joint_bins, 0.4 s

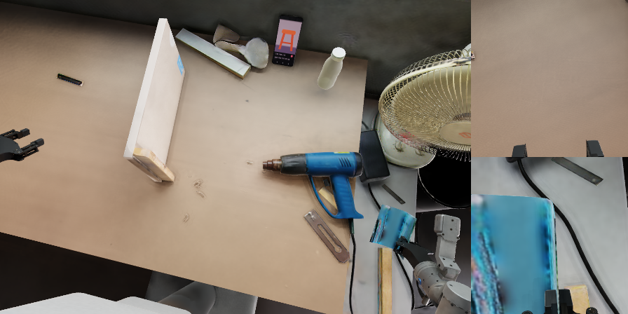R joints -16 30 38 -82 -8 43 52, 331 -572 207, 54 -1 -84, -3 -100 0, 2. L joints 29 31 -46 -110 -12 39 -58, 364 446 364, 76 -27 -59, -34 -94 -1, 45. Camera 205 -160 1057, 30 10 -95, 21 -98 -4

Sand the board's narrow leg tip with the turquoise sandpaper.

117 111 165 79 152 114 144 0 128 128 128 128 128 128 128 158
